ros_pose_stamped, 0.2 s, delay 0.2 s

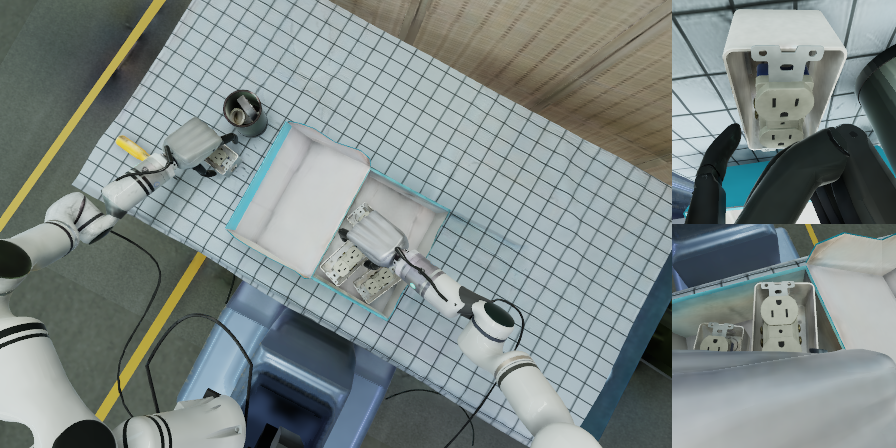R 359 18 104, -54 22 -81, 36 93 1, 59, tips -22 86 126, -37 133 142, -31 78 85, -43 79 67, -60 77 59. L 416 393 48, 1 -48 -88, 98 -16 10, 79, tips 14 80 134, 27 145 147, 30 81 88, 41 81 70, 55 84 57. Camera 346 61 905, 6 3 -100, 45 -90 0
right_pose: {position: {x: 0.3592, y: 0.0175, z: 0.1041}, orientation: {x: -0.174, y: -0.935, z: -0.061, w: 0.303}}
right_gripper: {position: 0.0589}
right_thumb: {thumb_x: -0.0223, thumb_y: 0.0858, thumb_z: 0.1264}
right_index: {index_x: -0.0369, index_y: 0.1333, index_z: 0.1418}
right_middle: {middle_x: -0.0313, middle_y: 0.0779, middle_z: 0.0848}
right_ring: {ring_x: -0.0432, ring_y: 0.0792, ring_z: 0.0670}
right_little: {little_x: -0.0604, little_y: 0.0771, little_z: 0.0593}
left_pose: {position: {x: 0.4157, y: 0.3929, z: 0.0483}, orientation: {x: 0.747, y: 0.618, z: -0.153, w: 0.193}}
left_gripper: {position: 0.0789}
left_thumb: {thumb_x: 0.0140, thumb_y: 0.0803, thumb_z: 0.1341}
left_index: {index_x: 0.0272, index_y: 0.1454, index_z: 0.1473}
left_middle: {middle_x: 0.0302, middle_y: 0.0808, middle_z: 0.0878}
left_ring: {ring_x: 0.0409, ring_y: 0.0808, ring_z: 0.0698}
left_little: {little_x: 0.0549, little_y: 0.0837, little_z: 0.0567}

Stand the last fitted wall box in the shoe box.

right_pose: {position: {x: 0.3579, y: 0.0149, z: 0.0511}, orientation: {x: -0.176, y: -0.935, z: -0.060, w: 0.304}}
right_gripper: {position: 0.0128}
right_thumb: {thumb_x: -0.0226, thumb_y: 0.0851, thumb_z: 0.1272}
right_index: {index_x: -0.0369, index_y: 0.1336, index_z: 0.1418}
left_pose: {position: {x: 0.4160, y: 0.3928, z: 0.0422}, orientation: {x: 0.746, y: 0.619, z: -0.154, w: 0.193}}
left_gripper: {position: 0.0842}
left_thumb: {thumb_x: 0.0139, thumb_y: 0.0808, thumb_z: 0.1336}
left_index: {index_x: 0.0274, index_y: 0.1445, index_z: 0.1474}
